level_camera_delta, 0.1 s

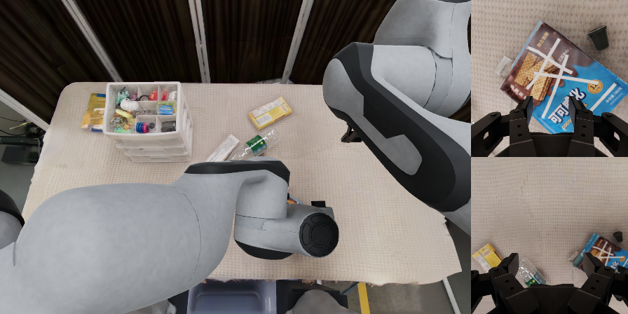R 261 544 302, 1 100 -2, -4 -2 -100, 78. L 126 741 108, -2 97 23, 5 23 -97, 44. Camera 841, 0 93 37, 100 0 0

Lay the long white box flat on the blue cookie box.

R500500500500500500499 L469497522500486499511
